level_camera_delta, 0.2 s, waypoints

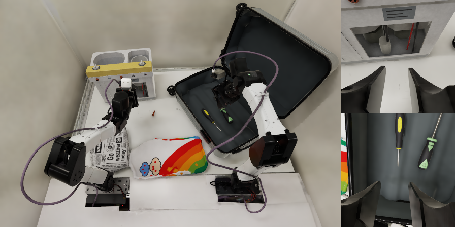R 226 721 500, -27 89 36, 81 1 59, 42. L -219 763 587, 1 27 96, 100 -3 0, 31. Camera 949, -2 85 53, 100 2 0

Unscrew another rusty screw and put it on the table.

R500500500500500500501 L460455506526490512501
